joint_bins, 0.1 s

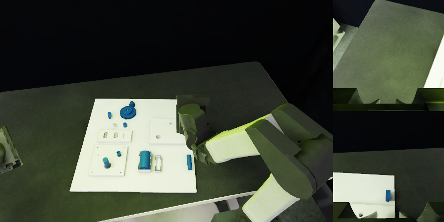R joints 24 89 27 36 30 12, 368 -173 58, 92 -15 -37, -15 -99 3, 41. L joints 19 57 51 -44 0 1, 236 331 157, 62 20 -76, 31 -95 0, 29. Camera -115 1 703, 64 -13 -76, -19 -98 0

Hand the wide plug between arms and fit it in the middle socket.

126 135 125 143 125 126 146 128 128 128 128 128 128 104
